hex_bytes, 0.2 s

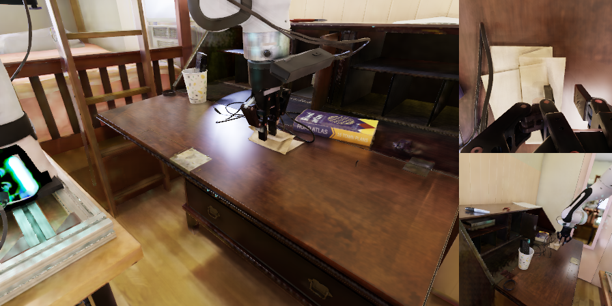R 85 244 543, 8 100 6, -75 10 -65, 25. Camera 284, -1 48 88, 100 2 0

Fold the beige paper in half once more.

7F58856608097F67F336D
